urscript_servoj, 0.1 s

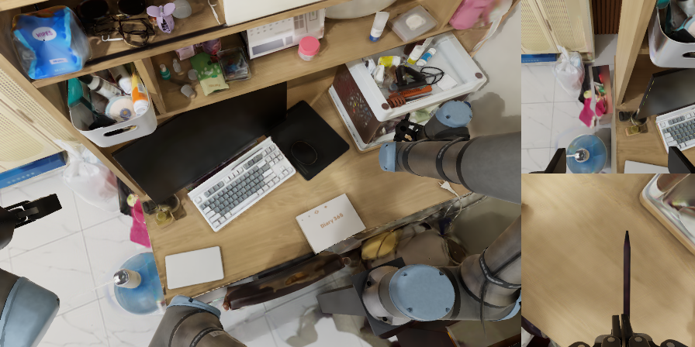R joints -110 -110 -134 -26 90 -63, 350 -574 146, 0 0 -100, 68 -73 0, 5. L joints -43 -53 -110 -86 69 42, 375 366 620, 48 -1 -88, 1 -100 1, 87. Camera 86 38 1202, 34 -12 -93, -34 -94 0
servoj([-1.9172, -1.9213, -2.3303, -0.4614, 1.5701, -1.1071]) # right
rq_move(241) # right
servoj([-0.7578, -0.9288, -1.9164, -1.5087, 1.2062, 0.7275]) # left
rq_move(1) # left

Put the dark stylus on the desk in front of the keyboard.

servoj([-1.8130, -1.7227, -2.3752, -0.6150, 1.5701, -1.2181]) # right
rq_move(255) # right
